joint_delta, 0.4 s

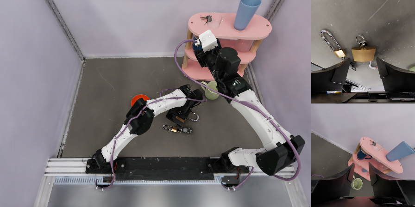R joints 25 73 76 -4 11 -27, 406 -171 404, 97 24 -4, 23 -86 46, 48. L joints -57 142 124 -77 -9 -118, 254 -98 26, 8 15 -98, 87 -50 0, 87. Camera -162 18 949, 49 3 -87, 0 -100 -4

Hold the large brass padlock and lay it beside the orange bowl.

R505473464529480472501 L502518498509506503501
